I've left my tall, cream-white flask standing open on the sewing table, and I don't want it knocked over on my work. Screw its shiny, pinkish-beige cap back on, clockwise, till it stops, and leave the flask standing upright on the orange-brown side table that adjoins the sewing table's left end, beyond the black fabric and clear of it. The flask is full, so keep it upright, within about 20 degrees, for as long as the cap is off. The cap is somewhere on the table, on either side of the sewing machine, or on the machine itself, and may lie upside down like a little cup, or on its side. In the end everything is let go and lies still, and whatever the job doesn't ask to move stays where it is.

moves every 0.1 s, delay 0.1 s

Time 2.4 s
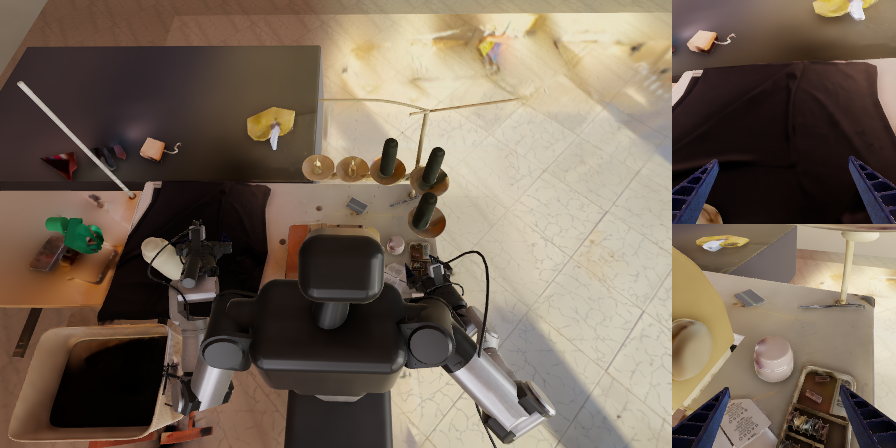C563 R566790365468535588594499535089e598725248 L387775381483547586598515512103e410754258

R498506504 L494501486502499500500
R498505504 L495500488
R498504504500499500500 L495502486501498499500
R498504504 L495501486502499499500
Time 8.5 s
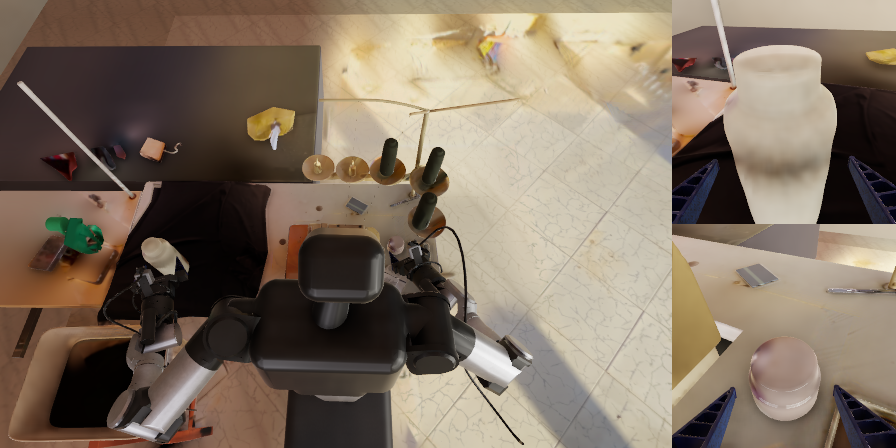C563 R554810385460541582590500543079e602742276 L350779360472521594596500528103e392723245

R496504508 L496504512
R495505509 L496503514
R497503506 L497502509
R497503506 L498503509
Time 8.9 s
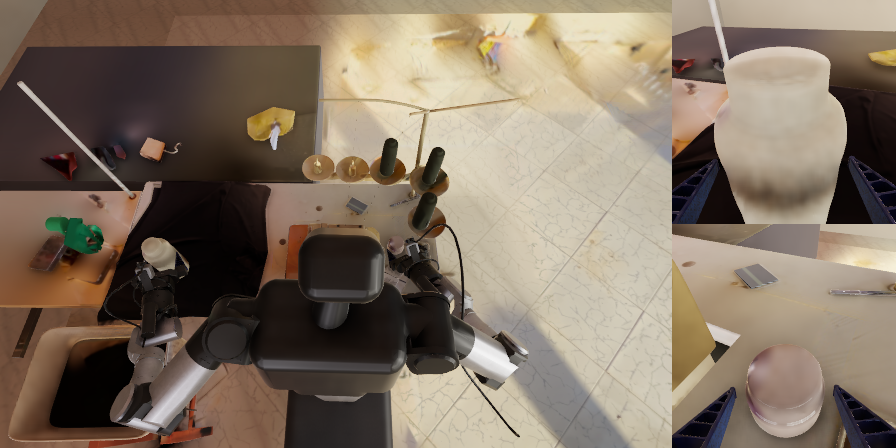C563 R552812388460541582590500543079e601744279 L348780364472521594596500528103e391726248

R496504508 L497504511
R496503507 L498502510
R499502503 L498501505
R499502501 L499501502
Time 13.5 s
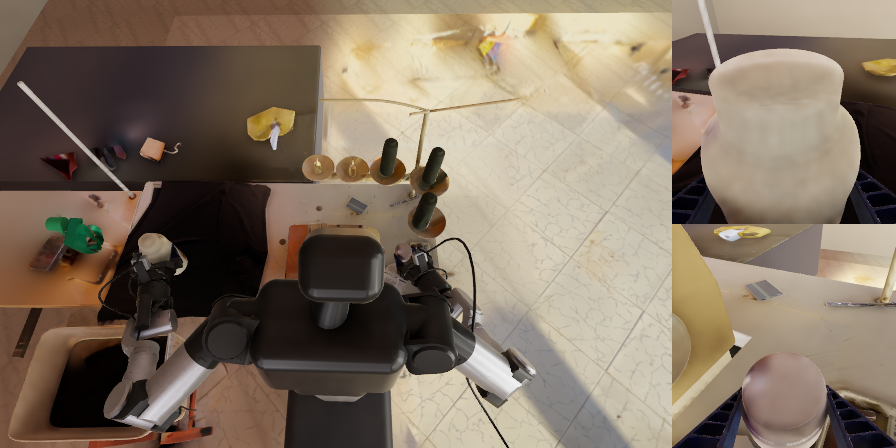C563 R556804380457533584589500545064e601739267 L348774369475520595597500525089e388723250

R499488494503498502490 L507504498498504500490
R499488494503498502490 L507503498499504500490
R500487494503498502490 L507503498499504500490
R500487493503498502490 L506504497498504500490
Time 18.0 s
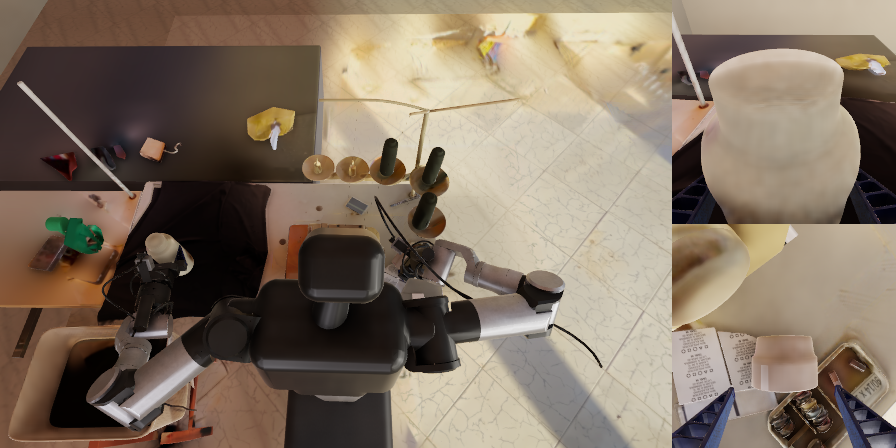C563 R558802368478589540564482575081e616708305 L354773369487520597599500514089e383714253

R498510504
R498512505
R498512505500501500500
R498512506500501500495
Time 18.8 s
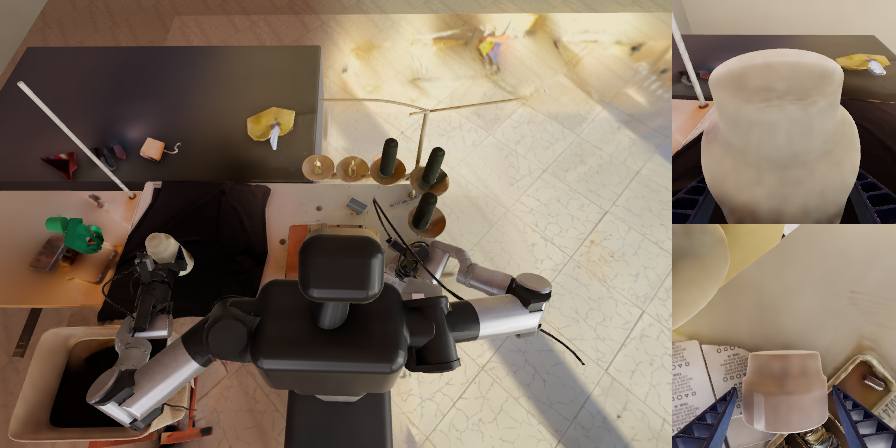C563 R556812371478589540565483574077e614717307 L354773369487520597599500514089e383714253

R498506504
R499502503
R500500502500500500460
R499500501500500500460
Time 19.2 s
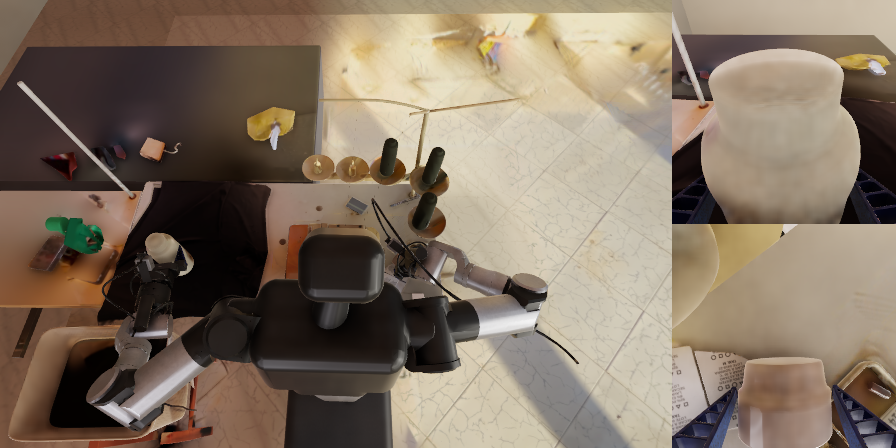C563 R556814372479589539565483574070e613720308 L354773369487520597599500514089e383714253

R499499501500500500460
R499499501500500500460
R500499501500500500460
R500497500
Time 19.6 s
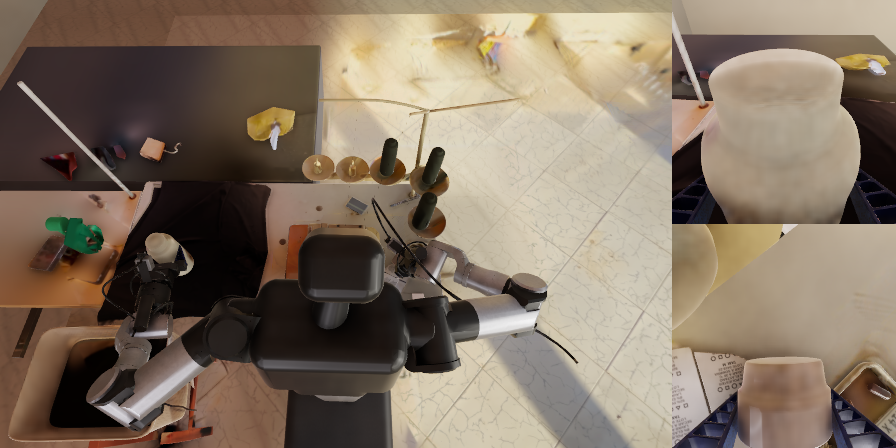C563 R556814372479589539565483574063e613719308 L354773369487520597599500514089e383714253

R500494500
R501489499501500500490
R502486497502500501490
R502486495502499502490
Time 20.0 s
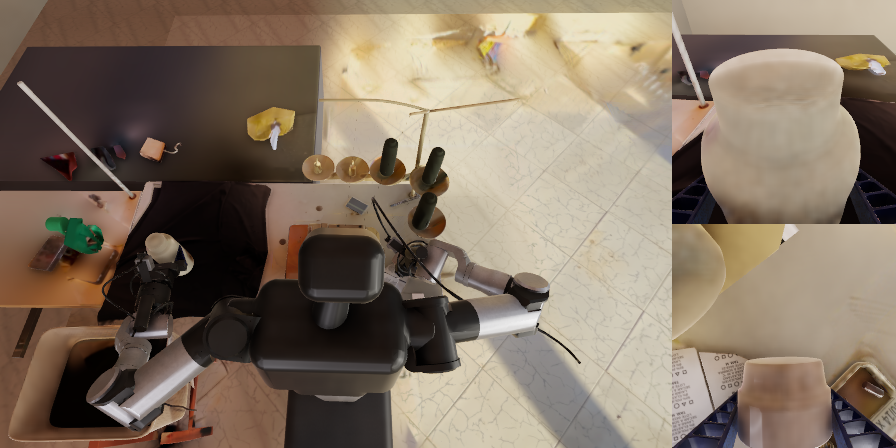C563 R556811372478589540565483574063e613717307 L354773369487520597599500514089e383714253

R501491496
R501491495501500502490
R502489493
R503488492502500502490
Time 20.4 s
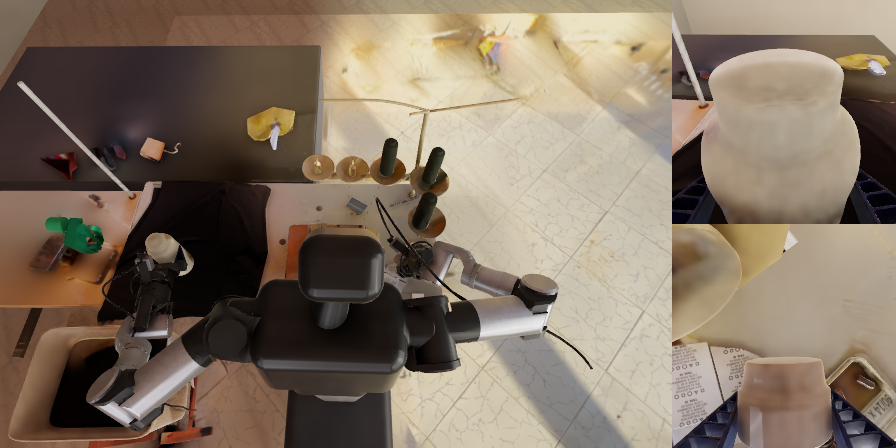C563 R556806370475587542565483574063e615713305 L354773369487520597599500514089e383714253

R501491495
R501497496
hold
hold
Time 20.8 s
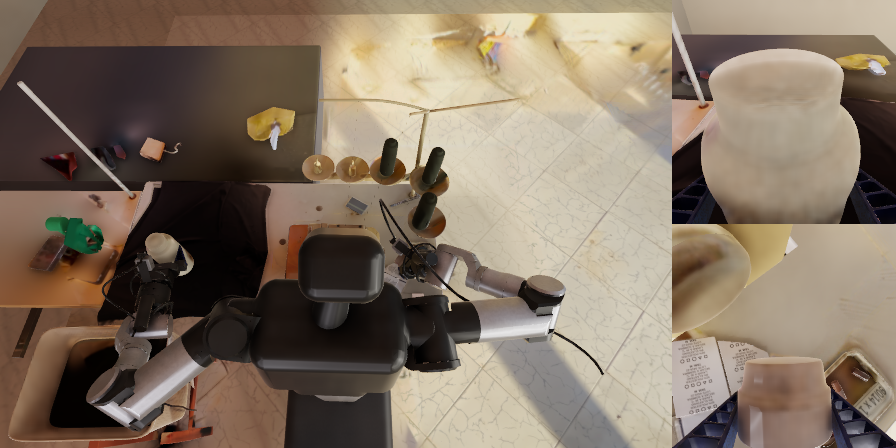C563 R557803369474586543565482574063e617708303 L354773369487520597599500514089e383714253

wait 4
R500497499501500502490 L502500500500501500490
R499494498502500505490 L505500500500503500490
R499491496504500508490 L508499500500505500490
R499488495505500511490 L510499500500506500490
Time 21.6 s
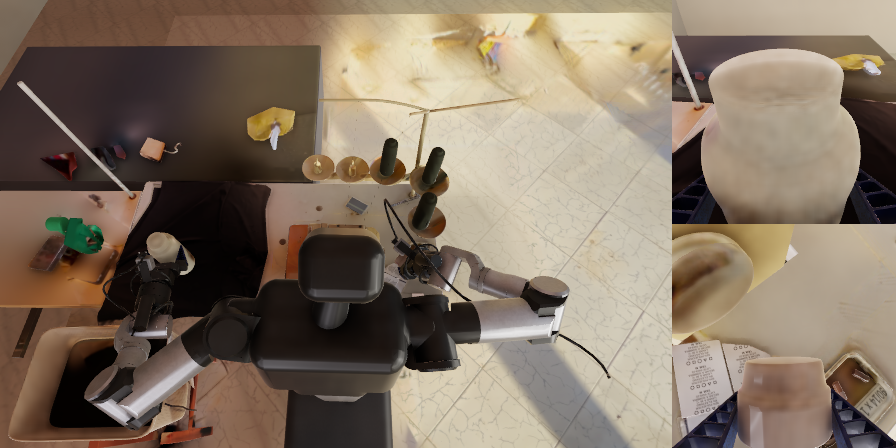C563 R556801368469583546566484574063e617705301 L356773370490520597599500511089e382713254

R500490494504499510490 L509500500500505500490
R502491495504499509490 L511500500499505500490
R501490495504500509490 L513500500499507500490
R501490495504500509490 L515498501500508500490
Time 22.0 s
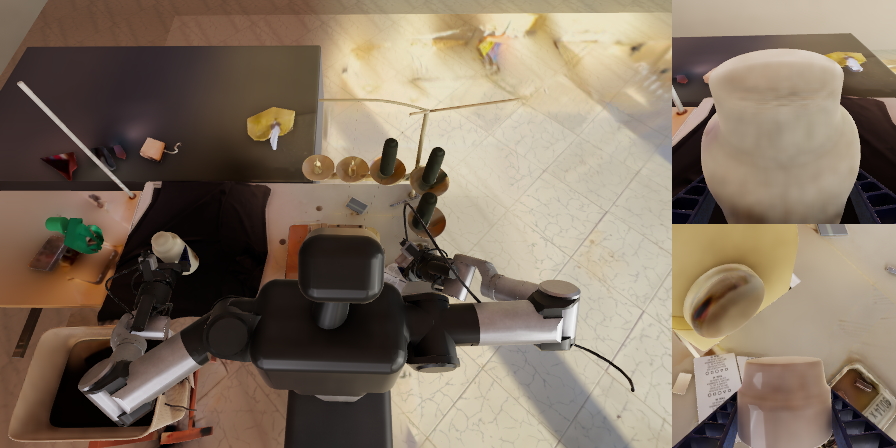C563 R555796367456574551567489574063e618697296 L360773370498521598600500502089e379709257

R501493496503500507490 L509500499500505500490
R502495497502500506490 L509501499500505500490
R501493497503500507490 L513500500500507500490
R502492497503500507490 L514498501500508500490
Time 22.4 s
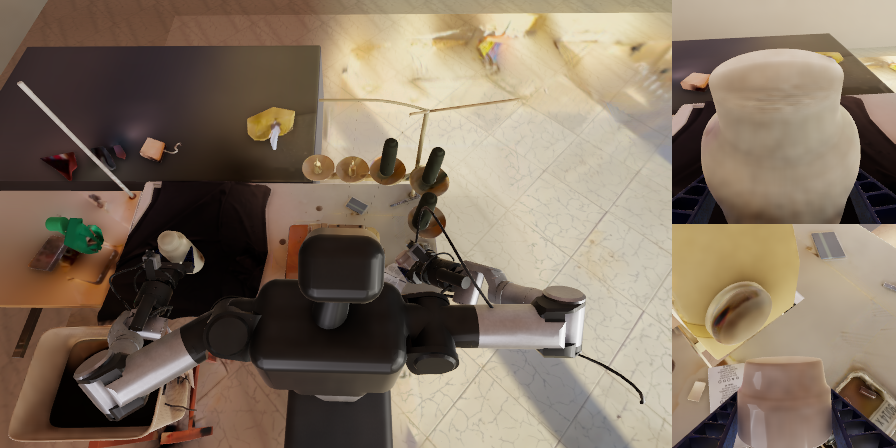C563 R555792365447566554567494574063e618695291 L365772371508521598600500492089e377706261

R501493497503501507490 L514499501500508500490
R501494498503501506490 L511500500500506500490
R501494497503500506490 L511500500500506500490
R501493498503500506490 L513498501500507500490
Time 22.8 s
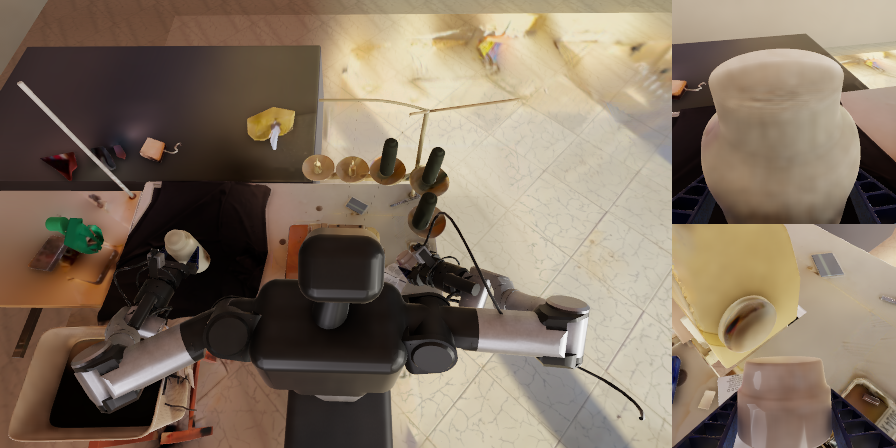C563 R554789364441558557568497573063e618695286 L371772371518521596598500481089e375704265

R501493498503500507490 L514498502500507500490
R500492498503500507490 L514498501500507500490
R501494498503500506490 L513499501500507500490
R500493498503500507490 L512499501500507500490
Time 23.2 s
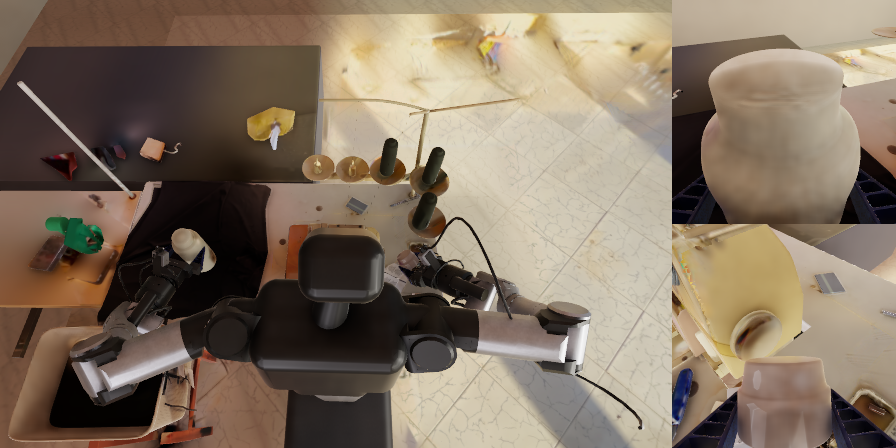C563 R554786363435549558567501574063e618696283 L377771372529521594596501471089e374702268

R500492497503500507490 L513499501500507500490
R499492497503500507490 L514498501500508500490
R499491497504500507490 L514498502500508499490
R499492497503500506490 L512499502500507499490
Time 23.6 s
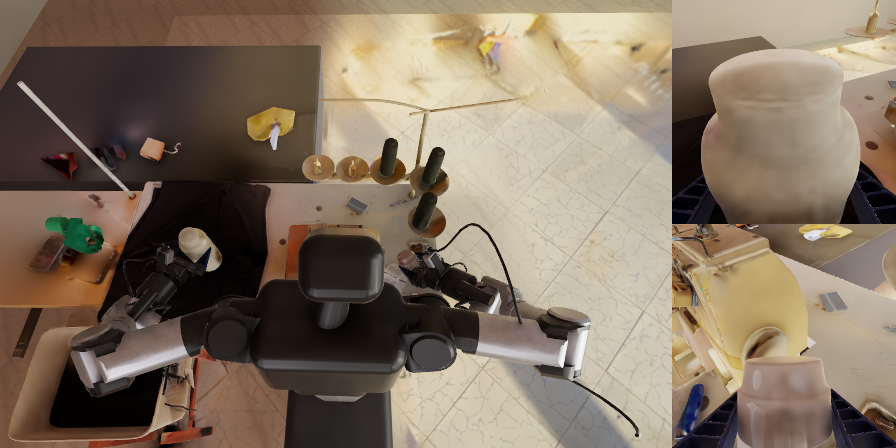C563 R553781362430539560566505575063e618698281 L383770372539521590591501460089e372701273

R497491498503499505490 L511499501499506500490
R495489499503498505490 L511499501499506500490
R494489498503499505490 L512498501500506500490
R493488499503499505490 L511499501500506500490
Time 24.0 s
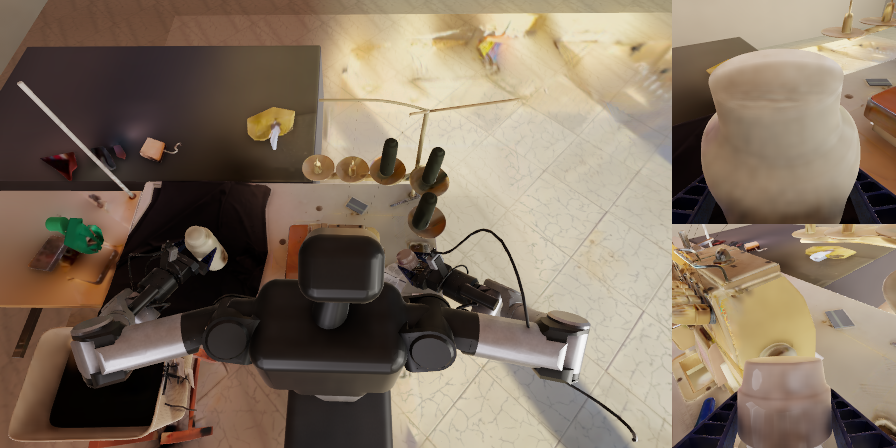C563 R551777360426530560564507576063e618699279 L389770373548522585587500451089e371700277

R492488498503498506490 L511499501500506500490
R493488499503498506490 L511499501500506500490
R493489499503499505490 L510498501500505499490
R492488499503498504490 L509498502500505499490
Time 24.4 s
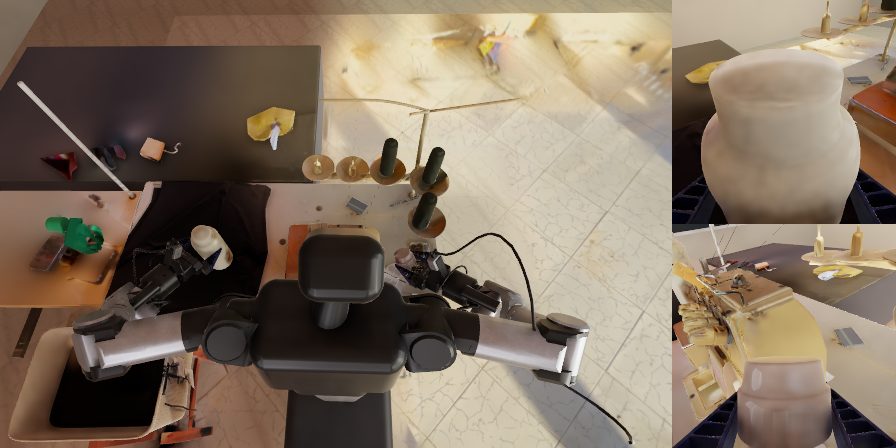C563 R548772360422522559562509578063e618701279 L394770373556522580582500443089e371699280

R491487499503498504490 L509499502500505500490
R492487500503498504490 L508499501500505500490
R492487499503498505490 L508499501500505500490
R491488499502498505490 L508499502500504500490
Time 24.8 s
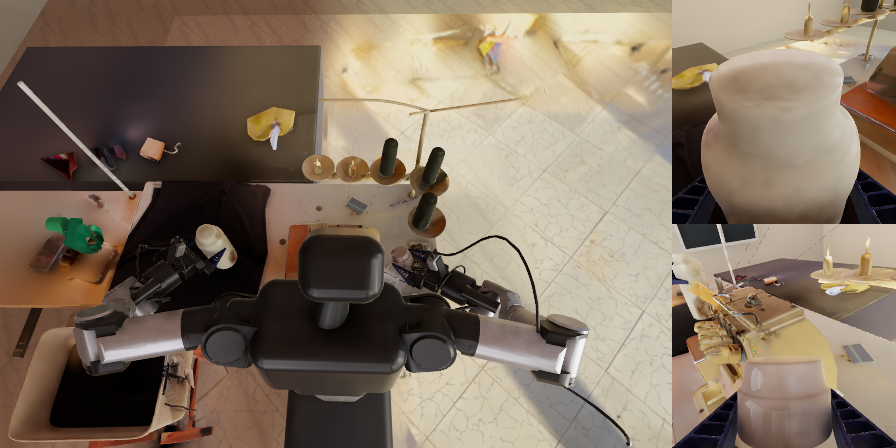C563 R545767359419515557559509580063e617702278 L398769374562522575577500436089e370700283

R491488499502498504490 L509498502500504499490
R494491500502499503490 L507499500500504499490
R494491500502499503490 L506499501500504500490
R492489500503498504490 L507499501500504500490
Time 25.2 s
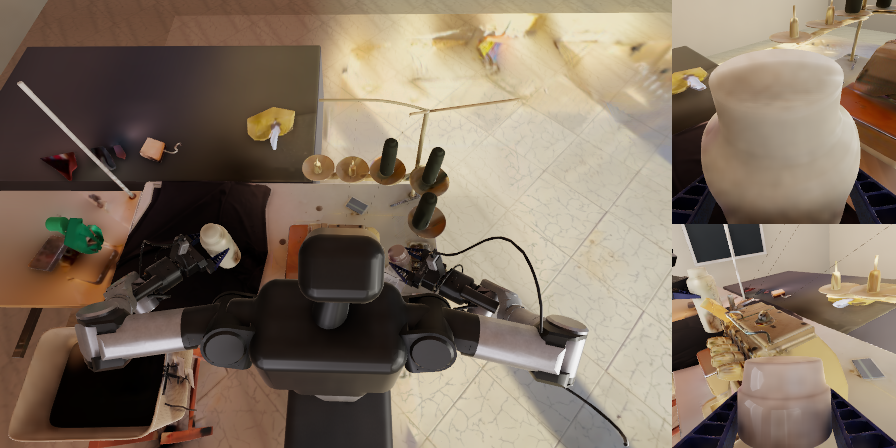C563 R542763358417509556556510582063e617703278 L401769374567522571573500431089e370700285

R490487499503498505490 L509498502500504499490
R491488500503498504490 L509499502500505500490
R491487499502498504490 L509498502500505500490
R491487499502498505490 L509498502500504499490
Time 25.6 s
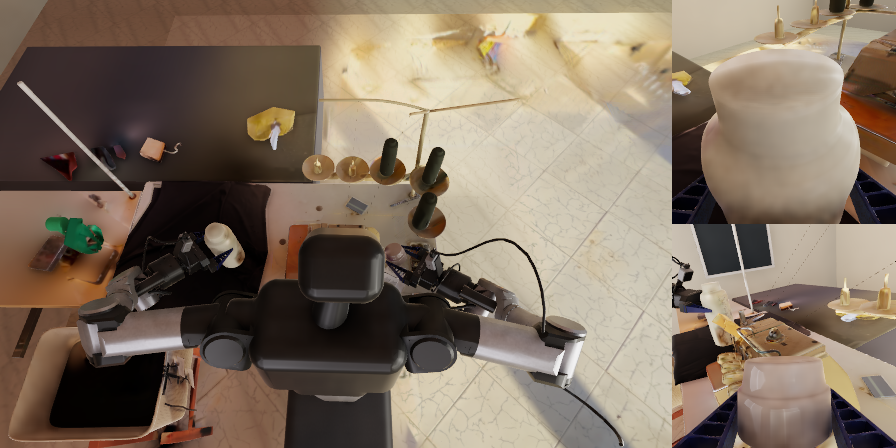C563 R538758358415503553553510584063e617704278 L405768374572522566567500426089e370701287

R491487500503498505490 L509499501500505499490
R494491500502499503490 L506499501500503500490
R493492501502499502490 L505498502501503500490
R490491501502498503490 L508498502500504499490
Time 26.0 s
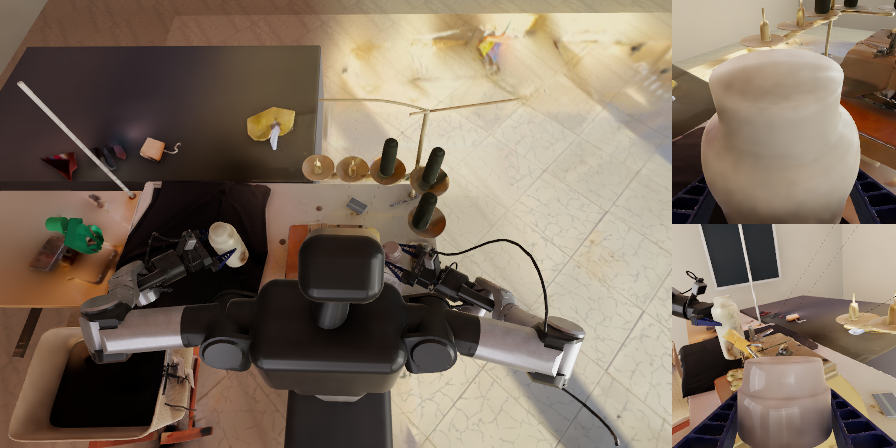C563 R535754357414497551550511586063e617706278 L408768375576522561562501422089e370702289

R489490502501498503490 L509498502500504499490
R489490502501498503490 L509498502500504500490
R489490502502498503490 L508498502500504499490
R489490502502498503490 L509498502500504499490
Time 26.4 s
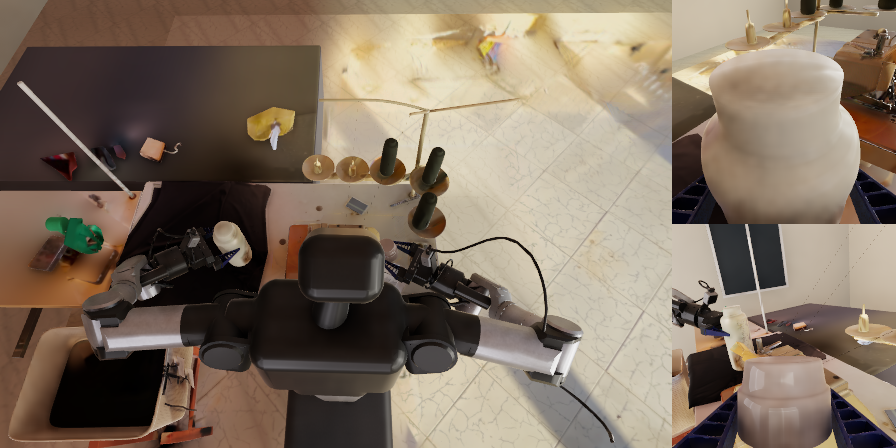C563 R531750358413492548547511588063e617708279 L412767375580522555556501417089e370703291

R489490501502498502490 L509499502500504500490
R491492501 L507499502500503499490
R491492502501499502490 L506497502500503499490
R489491503 L506497501500503499490
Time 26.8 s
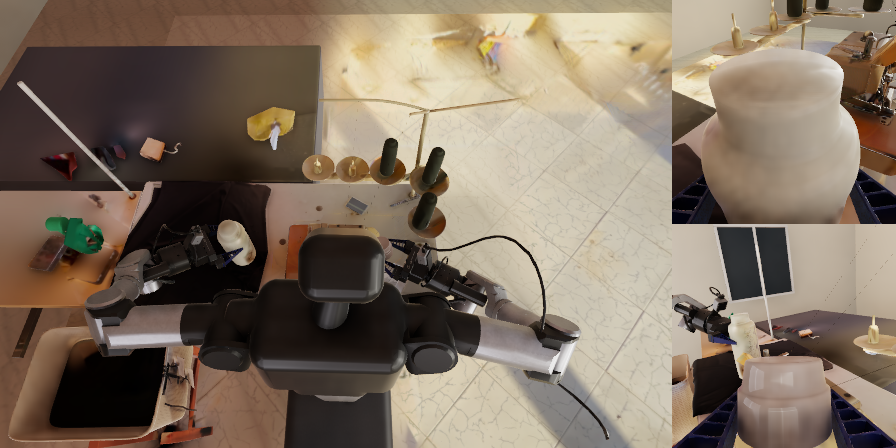C563 R527746358412489545544510589063e617710280 L416767375584522550551500414089e370704293

R488492503501498502490 L507496502500504499490
R488491503501498502490 L507497502500504500490
R488492504501498502490 L507497502500503500490
R487491503 L507497501500503499490
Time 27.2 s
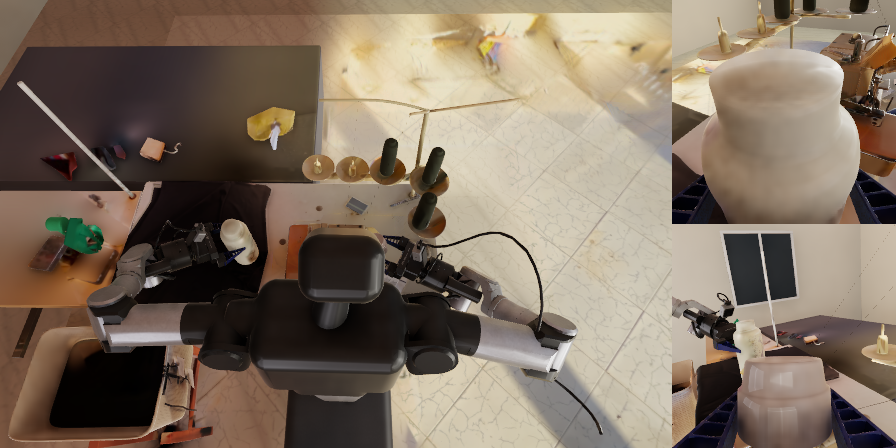C563 R522743359411486543542510590063e617712282 L419766376587523545546501411089e370705295

R488492504501499501490 L508496501500504499490
R489492503501498502490 L507496502500503499490
R488492503501498502490 L506496502500503499490
R488492503501498501490 L506496502500503499490
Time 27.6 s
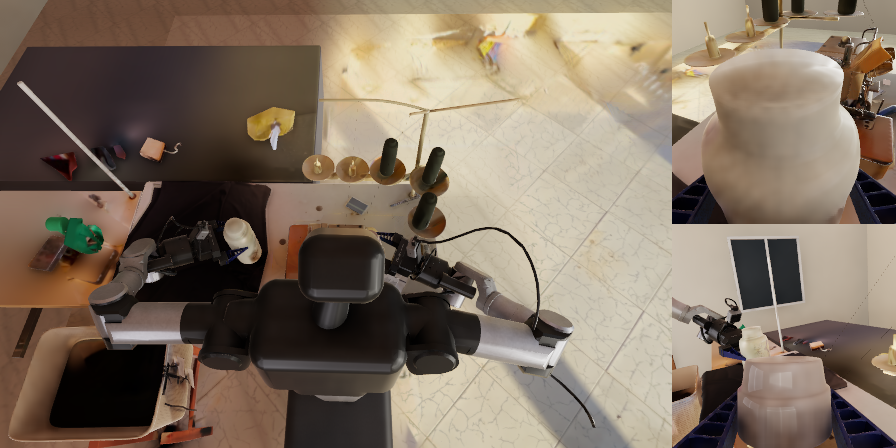C563 R517740360410484541539510591063e616714284 L422765375589523539540500408089e370706297

R488491503501498502490 L506495503500502500490
R488491503501498502490 L507494502500502500490
R487491503 L507495501500503499490
R487491503502498501490 L506495501500503499490
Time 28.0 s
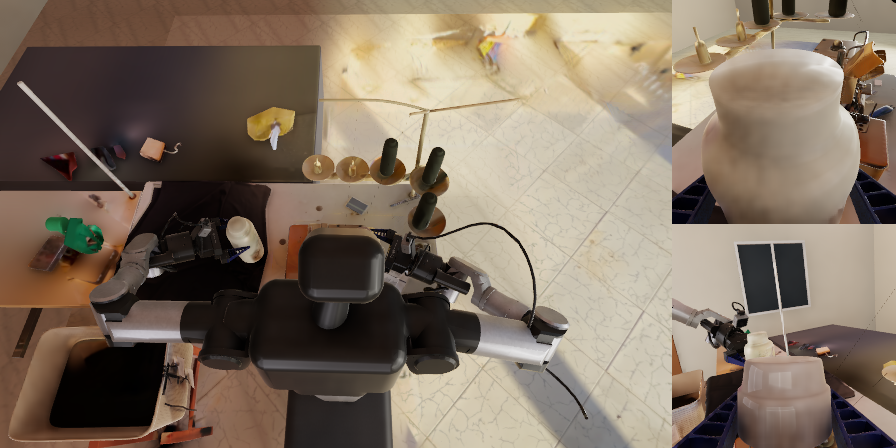C563 R512737361409482538537510593063e616717287 L424763376591523535536501407089e370706299

R487491503502498502490 L506495502500503499490
R489492504 L506495502
R489492503501498502490 L505494502500502499490
R488491502501498502490 L505493502500502500490
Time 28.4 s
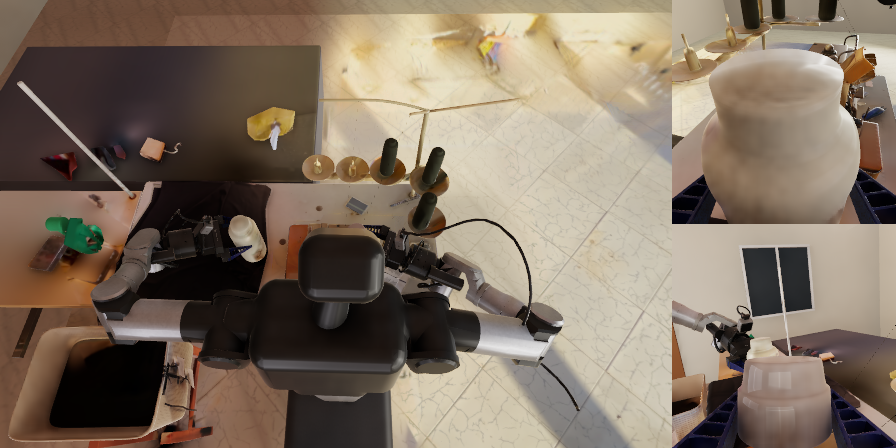C563 R507733362409480535534509594063e615720290 L427761376593523530531500405089e371706300

R488492503501498501490 L505492503500502500490
R487491503501498502490 L505493502500502499490
R487491503 L505492501500502499490
R488492503501498501490 L505493501500502500490
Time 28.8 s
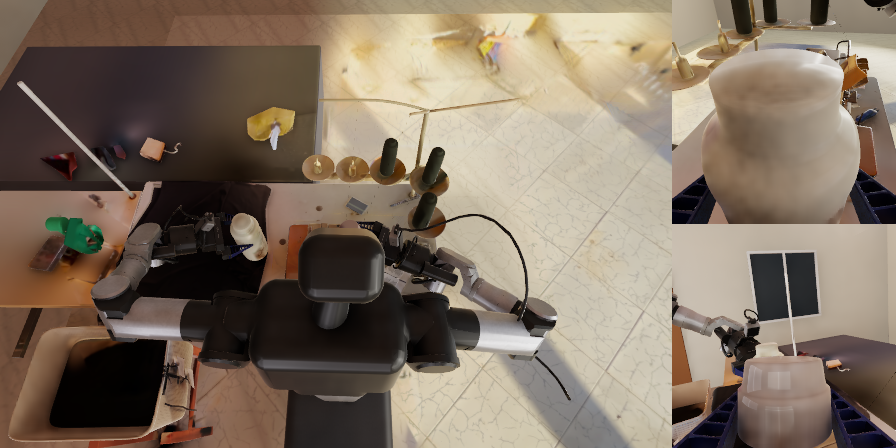C563 R503730363408477533532509595063e614723294 L429758376594523527527501404089e371705302

R488491502501497502490 L505492501500502500490
R489492504 L505493501500502499490
R488493503501499501490 L505493501500502499490
R487492502501498502490 L504492502
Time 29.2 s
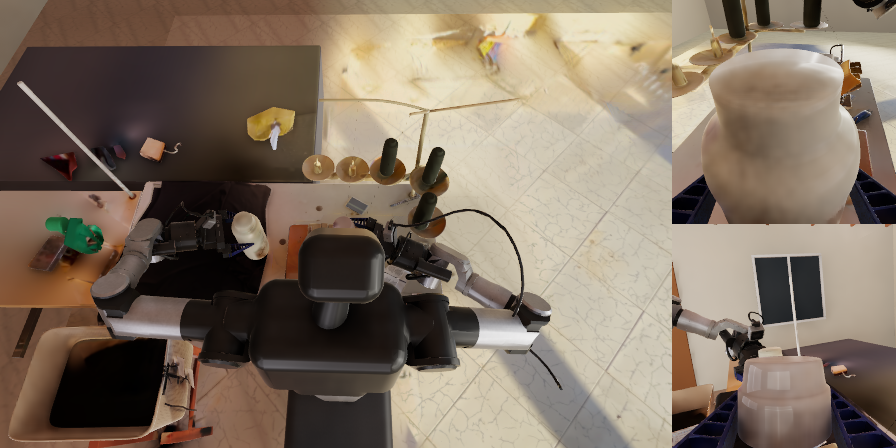C563 R498727364408475530529508595063e612725298 L430756376595523523524501403089e371704303

R487491503501498502490 L504491502500502499490
R488492504501498501490 L504490502
R488492503501498501490 L504490503500501499490
R488492503501498502490 L504490502500501499490
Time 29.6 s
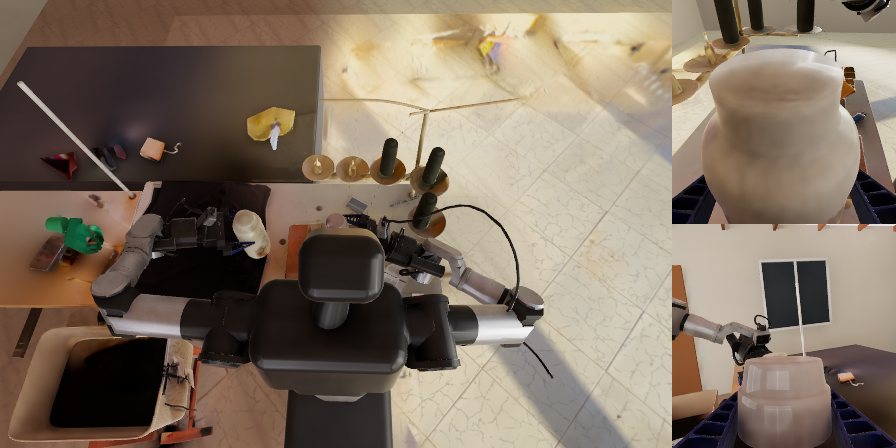C563 R493724365407473527526508596063e610728303 L432753375595523520520500402089e371704304

R488492503 L504490502501502499490
R489493504501499501490 L504491502
R488492503501498501490 L504490503500501500490
R488492503501498501490 L504490503
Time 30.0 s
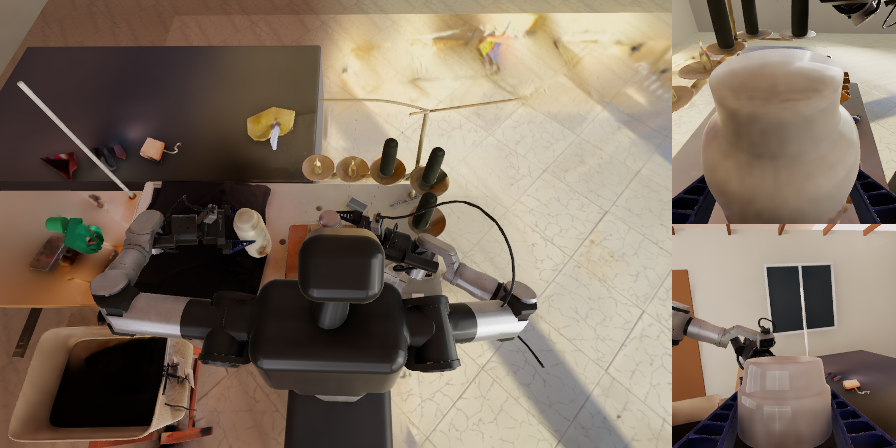C563 R488720366407471524523507597063e608730308 L433750375596523517517500402089e371703305

R487492503501498502490 L504490503501501499490
R487492503501498502490 L504490502500502499490
R488492504 L504490502
R488492504501498501490 L504491503501501499490
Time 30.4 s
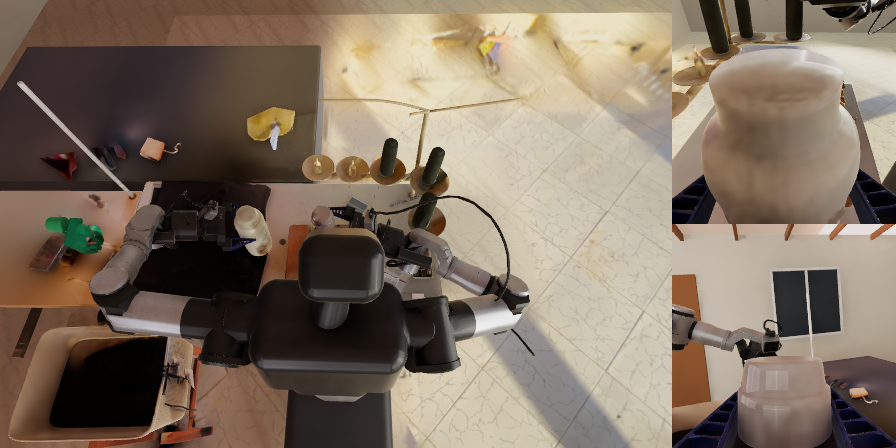C563 R484718367407469521520506598063e605732312 L435747375596524514514500401089e371701306

R487492503501498502490 L504490503
R488492503501498502490 L504490503500501499490
R488493503 L503491503
R488493503501498501490 L503492503501501499490
